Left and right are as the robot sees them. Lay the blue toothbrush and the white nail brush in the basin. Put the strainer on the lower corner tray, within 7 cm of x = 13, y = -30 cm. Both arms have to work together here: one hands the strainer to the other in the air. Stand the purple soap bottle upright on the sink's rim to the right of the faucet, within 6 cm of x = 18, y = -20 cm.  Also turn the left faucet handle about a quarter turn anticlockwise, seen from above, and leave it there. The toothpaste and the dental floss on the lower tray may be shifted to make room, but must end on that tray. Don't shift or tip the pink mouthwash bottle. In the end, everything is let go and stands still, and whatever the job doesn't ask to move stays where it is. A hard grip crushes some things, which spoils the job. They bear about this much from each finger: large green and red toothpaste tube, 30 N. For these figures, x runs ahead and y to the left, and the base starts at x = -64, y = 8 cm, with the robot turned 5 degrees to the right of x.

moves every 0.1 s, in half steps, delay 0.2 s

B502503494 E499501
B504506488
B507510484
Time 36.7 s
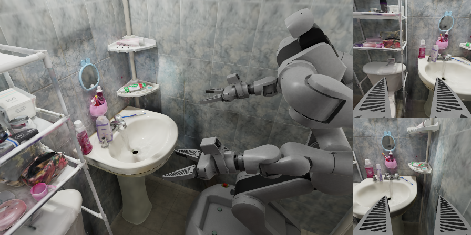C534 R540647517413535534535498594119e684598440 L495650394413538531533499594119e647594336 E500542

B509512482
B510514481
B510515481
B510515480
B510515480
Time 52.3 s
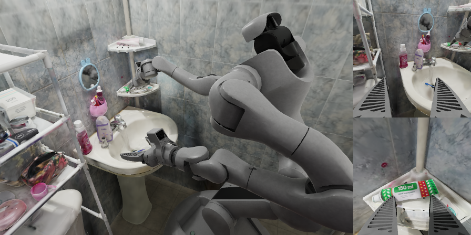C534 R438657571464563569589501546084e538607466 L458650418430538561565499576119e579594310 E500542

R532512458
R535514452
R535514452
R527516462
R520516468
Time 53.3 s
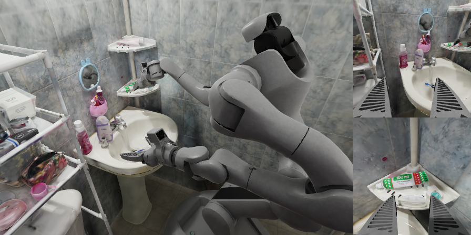C534 R447655561464563569589501545084e543616458 L458650418430538561565499576119e579594310 E500542

R502510493
R503508494
R502506496
hold
hold
hold
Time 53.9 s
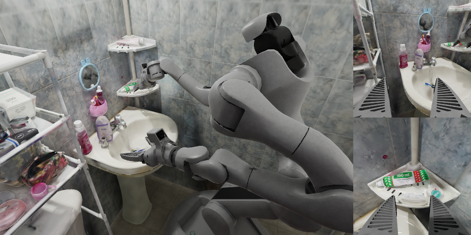C534 R447656560464563569589501546084e543616458 L458650418430538561565499576119e579594310 E500542

R500506508500500500471
R499514517500500500471
R498518515499498501487
R497512511
R500508506
R501508501
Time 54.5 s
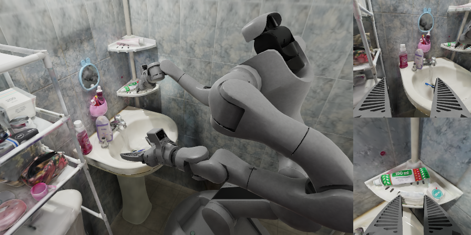C534 R447659562464564568589501546053e544616459 L458650418430538561565499576119e579594310 E500542

R500506500
R500506500
R501506501
R501504501
R496504501
R491504505
R487502506
R486500505
R490498504
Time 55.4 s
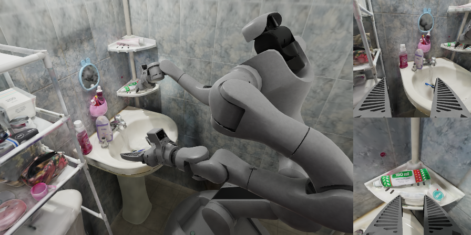C534 R446659563464564568589501546054e543616460 L458650418430537561565499576119e580594310 E500542

R490498504
R488498505
R488498505
R487498506
R487498506
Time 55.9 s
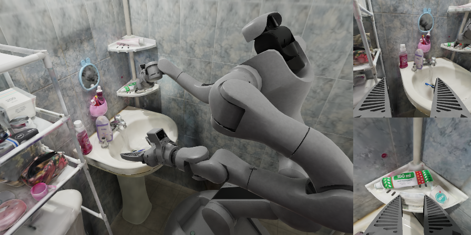C534 R444659563464564568589501546054e542614461 L458650418430537561565499576119e580594310 E500542

R488498505
R493498504
R496498504e502502511
R497498503e504504510
R498500504
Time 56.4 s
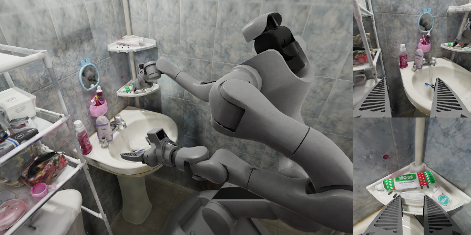C534 R442659564464564568589501547054e541612462 L458650418430537561565499576119e580594310 E500542

R500500500
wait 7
R499496501
R499492501
R499490501500504500515
R498490504500506500515
R495490507500510500525
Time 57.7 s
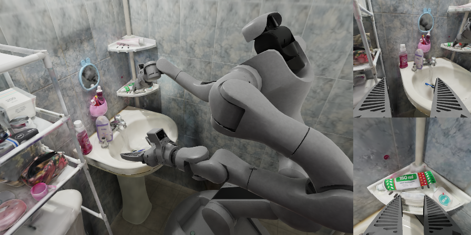C534 R442659563464564568589501546057e541612463 L458650418430537561565499576119e580594310 E500542

R498492510503512500519
R497498511503508500515
R497506511503506500508
R498510513
R499512511
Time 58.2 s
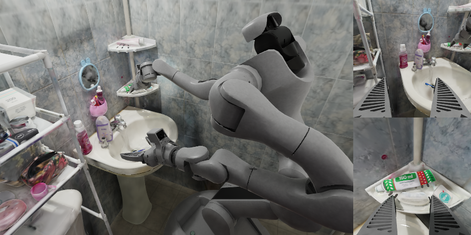C534 R441660563469564570592501540089e539609462 L458650418430537561565499576119e580594310 E500542

R498506510501500499496
R501504507
R504502507501500499492
R505502509501502499492
R507504507501502499492
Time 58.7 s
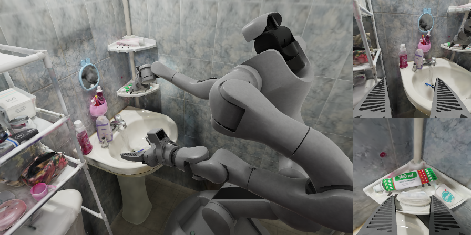C534 R440662564469564570592501539086e538608462 L458650418430537561565499576119e580594310 E500542

R505504506501500499492
R507504507500500497492
R505504506500500497492
R507504505500500497492
R507504505500500497495
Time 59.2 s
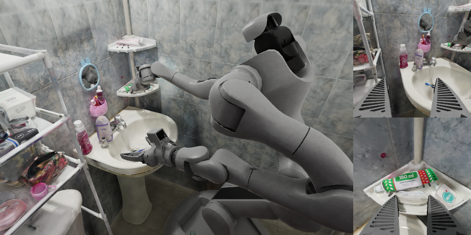C534 R440662564469564571592502539073e538608462 L458650418430537561565499576119e580594310 E500542

R507504505501502499495
R507504505501502499506
R507504505
R507504505
R507504505
